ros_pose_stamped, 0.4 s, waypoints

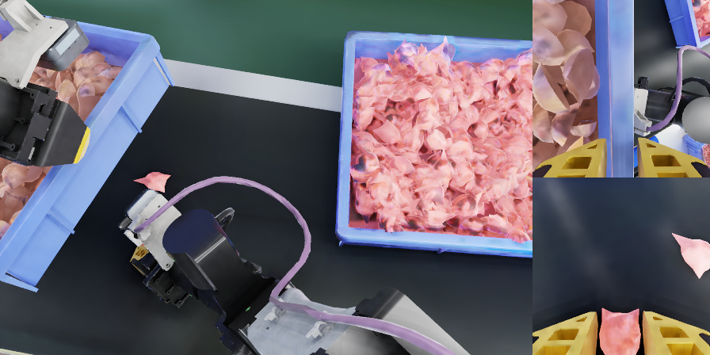R 264 171 12, 38 71 -59, 88 -48 0, 24. L 287 222 234, 18 -47 -87, -28 -87 41, 14. Camera 57 -9 800, 37 7 -93, 18 -98 0
right_pose: {position: {x: 0.2637, y: 0.1711, z: 0.0123}, orientation: {x: -0.766, y: -0.455, z: -0.390, w: 0.234}}
right_gripper: {position: 0.0243}
left_pose: {position: {x: 0.2870, y: 0.2224, z: 0.2345}, orientation: {x: 0.959, y: -0.116, z: 0.121, w: 0.230}}
left_gripper: {position: 0.0144}

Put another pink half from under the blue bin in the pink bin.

right_pose: {position: {x: 0.3235, y: 0.0249, z: 0.1076}, orientation: {x: -0.857, y: -0.400, z: -0.292, w: 0.145}}
right_gripper: {position: 0.0206}
left_pose: {position: {x: 0.2869, y: 0.2226, z: 0.2344}, orientation: {x: 0.959, y: -0.116, z: 0.121, w: 0.229}}
left_gripper: {position: 0.0000}
